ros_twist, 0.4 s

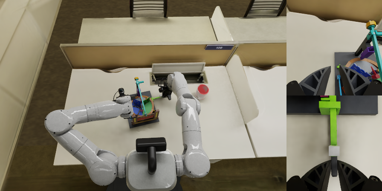R 573 -164 27, 1 24 -97, 98 20 6, 10. L 447 149 254, 63 12 -77, 21 -98 1, 26. Camera -106 45 1272, 48 -3 -87, -4 -100 1

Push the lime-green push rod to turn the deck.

right_twist: {linear: {x: 0.000, y: -0.002, z: 0.001}, angular: {x: 0.00, y: 0.00, z: 0.00}}
right_gripper: {position: 0.004}
left_twist: {linear: {x: 0.000, y: 0.000, z: 0.000}, angular: {x: 0.00, y: 0.00, z: 0.00}}
left_gripper: {position: 0.026}
